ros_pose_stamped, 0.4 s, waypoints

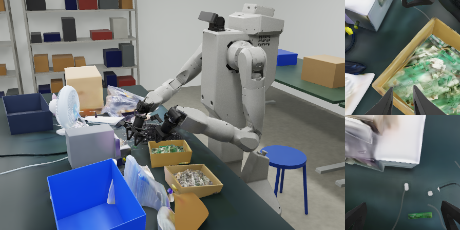R 556 -109 59, 38 10 -92, 22 -98 -2, 89. L 463 103 141, 27 -50 -82, -87 -49 2, 24. Camera 966 1699 892, -32 -88 -34, -94 34 0
right_pose: {position: {x: 0.5560, y: -0.1089, z: 0.0586}, orientation: {x: -0.974, y: -0.105, z: -0.199, w: 0.032}}
right_gripper: {position: 0.0891}
left_pose: {position: {x: 0.4633, y: 0.1026, z: 0.1406}, orientation: {x: 0.824, y: -0.482, z: 0.253, w: 0.158}}
left_gripper: {position: 0.0242}

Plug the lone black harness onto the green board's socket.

right_pose: {position: {x: 0.5706, y: -0.1119, z: 0.0536}, orientation: {x: -0.982, y: -0.062, z: -0.179, w: 0.011}}
right_gripper: {position: 0.0889}
left_pose: {position: {x: 0.4643, y: 0.1046, z: 0.1407}, orientation: {x: 0.826, y: -0.480, z: 0.252, w: 0.155}}
left_gripper: {position: 0.0250}
